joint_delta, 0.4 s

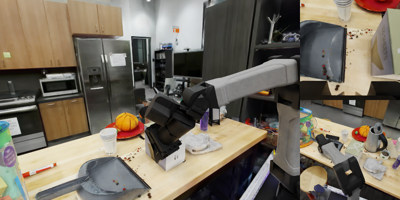R joints 50 97 81 -43 31 42, 302 267 129, 67 1 -74, 0 -100 -1, 21. Camera 5 548 449, 74 -62 -27, -65 -76 -4

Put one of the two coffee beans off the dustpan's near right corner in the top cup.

R527589516522501600500
